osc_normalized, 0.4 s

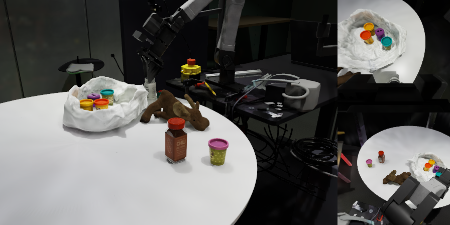R 296 -133 81, 60 -16 -78, -27 -96 -1, 36. Camera 918 874 414, -54 -76 -37, -82 58 0

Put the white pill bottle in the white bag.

[0.065, 0.034, 0.364, -0.012, -0.039, 0.026, 1.00]
